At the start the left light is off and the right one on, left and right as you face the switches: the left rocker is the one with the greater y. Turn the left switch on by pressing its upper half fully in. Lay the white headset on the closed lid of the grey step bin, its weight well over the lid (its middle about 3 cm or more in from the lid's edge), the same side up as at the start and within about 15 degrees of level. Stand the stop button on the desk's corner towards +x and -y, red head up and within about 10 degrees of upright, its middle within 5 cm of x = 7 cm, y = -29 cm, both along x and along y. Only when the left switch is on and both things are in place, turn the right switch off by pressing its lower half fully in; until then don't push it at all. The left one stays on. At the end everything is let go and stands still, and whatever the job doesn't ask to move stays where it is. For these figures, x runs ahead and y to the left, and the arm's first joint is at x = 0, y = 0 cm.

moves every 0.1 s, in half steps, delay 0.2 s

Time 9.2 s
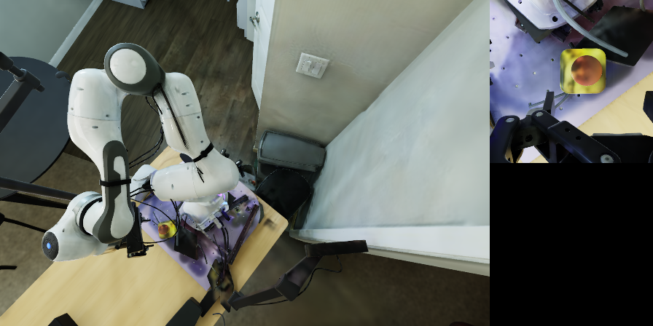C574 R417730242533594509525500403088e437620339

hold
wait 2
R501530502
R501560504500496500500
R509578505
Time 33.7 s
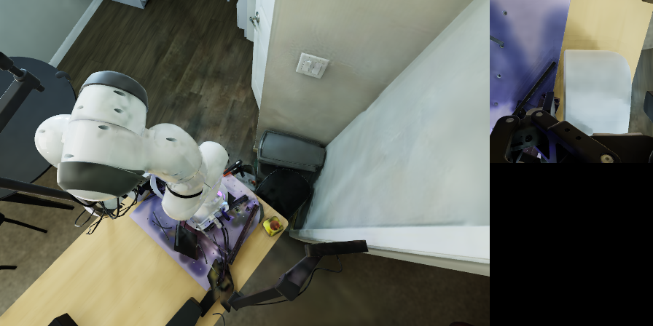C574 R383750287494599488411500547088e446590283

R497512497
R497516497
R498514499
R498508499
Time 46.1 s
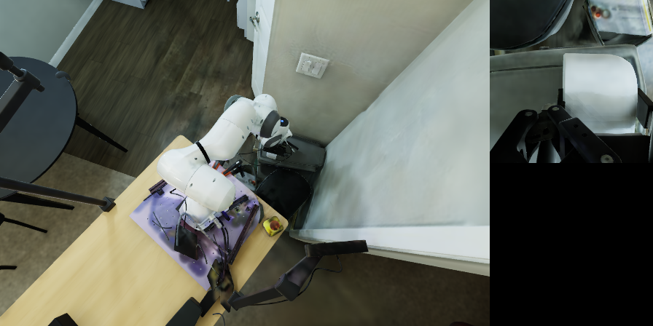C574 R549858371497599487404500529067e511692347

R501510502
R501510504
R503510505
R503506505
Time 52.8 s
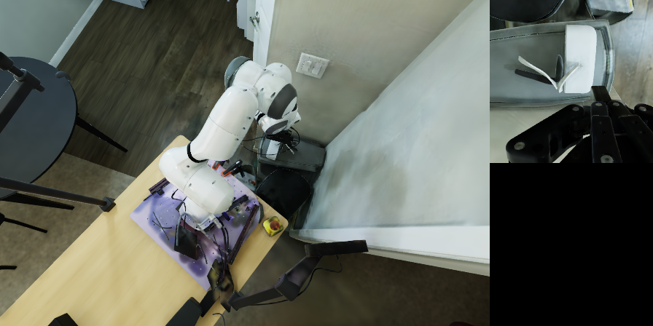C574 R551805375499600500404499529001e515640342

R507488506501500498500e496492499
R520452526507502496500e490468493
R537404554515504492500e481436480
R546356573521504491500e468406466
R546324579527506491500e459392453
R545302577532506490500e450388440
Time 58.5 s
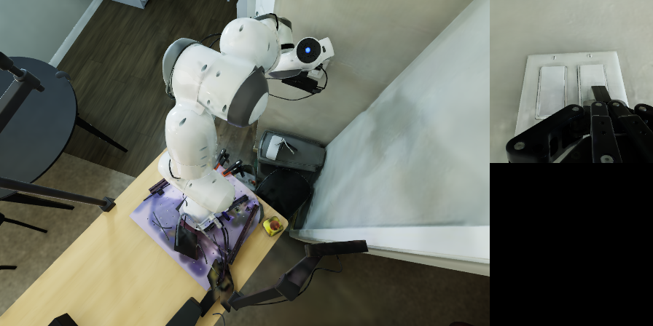C574 R569708418522582553408500539001e490597314

R497500482
R496498484
R496498484
R499500489
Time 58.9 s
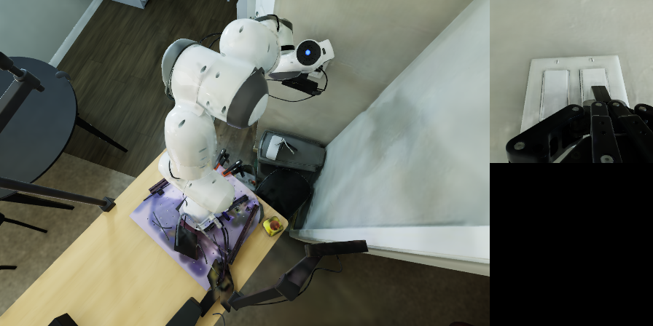C574 R569708416522582553408500539001e490596313

R497500495
hold
hold
hold
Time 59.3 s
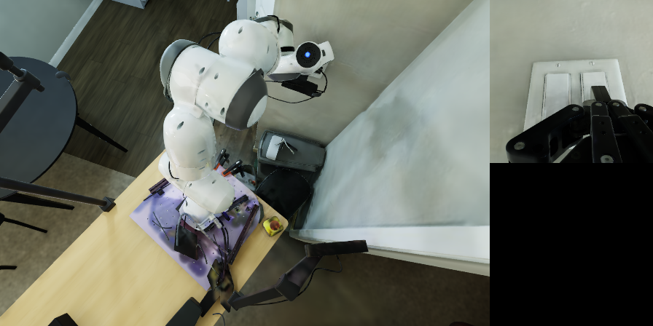C574 R569708415522582553408500538001e489596312

hold
R503502497
R507506496
R509508496
R509512498
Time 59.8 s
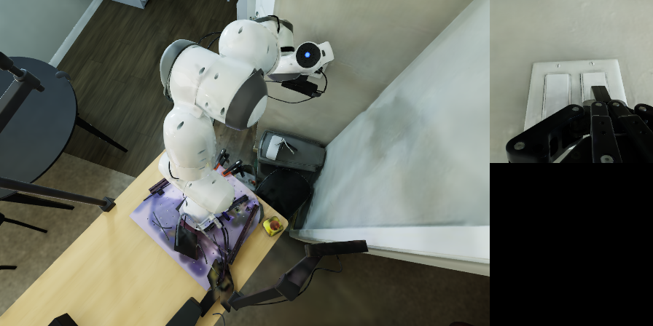C574 R569708414522582553408500539001e490596313

R508510500
R508508500
R508508500
R509510498
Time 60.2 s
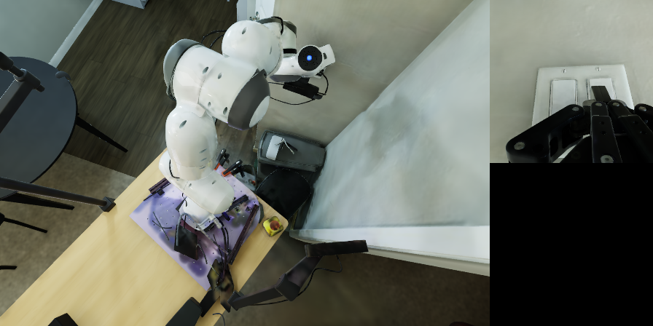C574 R571710413522582553408500539001e491597313

R509508498
R510506501
R508508500
R508510500
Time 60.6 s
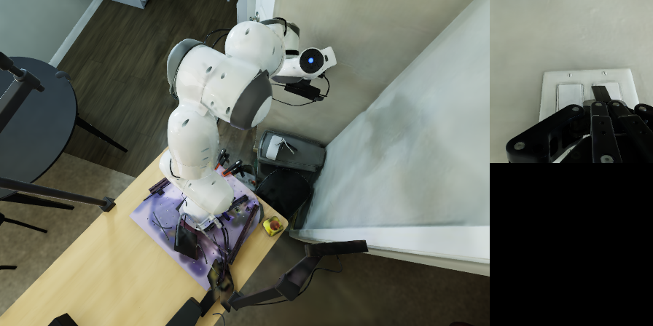C574 R572712412522582553408500539001e492597314

R511510499
R510508501
R509510498
R508510500
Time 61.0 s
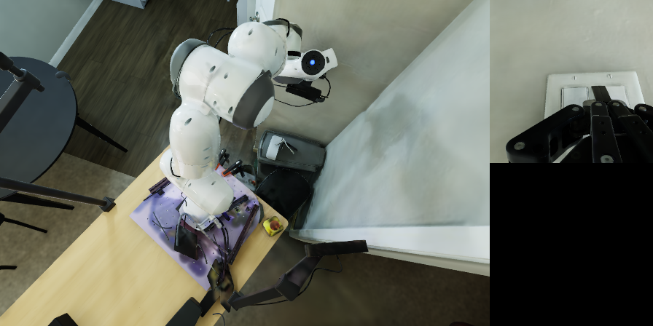C574 R574713412522582553408500539001e493598314

R508508500
R508508500
R510508501
R510510501
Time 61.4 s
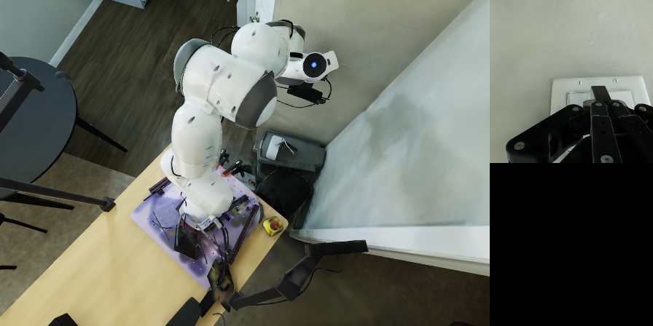C574 R575715411522582553408500539001e495599315

R510508501
R510508501
R509508505
R507508504
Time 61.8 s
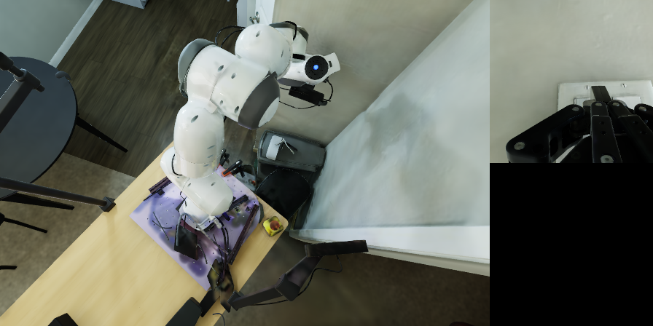C574 R577717410522582553408500539001e496600316

R508506508
R507502512
R505504512
R504504509
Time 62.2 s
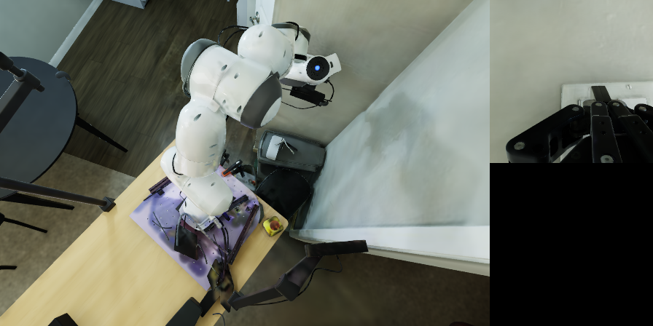C574 R579718411522582553408500539001e497601317

R504502509
R504500509
R504502507
R503502505
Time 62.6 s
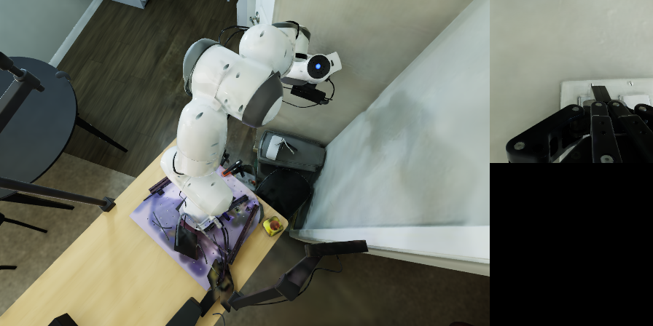C574 R579718413522582553408500539001e498602318

R502500507
R502502507
R504502507
R504502507
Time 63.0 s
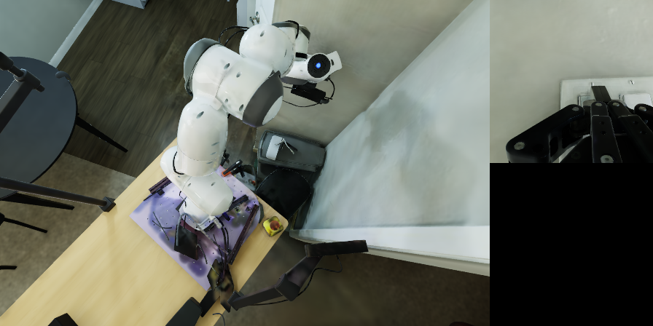C574 R580718414522582553408500539001e498602318

R504500509
R504500509
R502502507
R504500509
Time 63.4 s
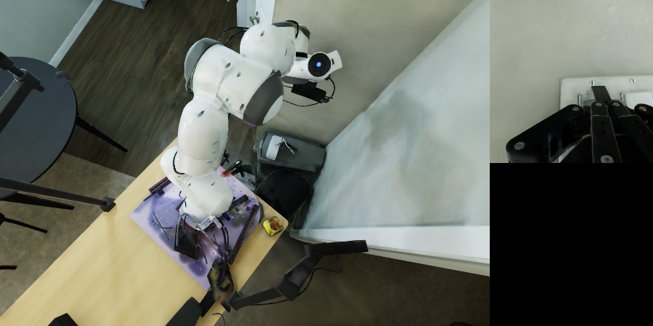C574 R580718415522582553408500539001e498602319

R505500512
R500500500
hold
hold
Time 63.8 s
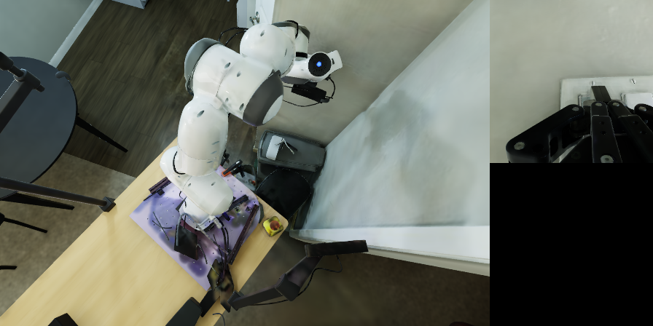C574 R580718414522582553408500539001e498602319

hold
R496494486
R490490470
R477460448
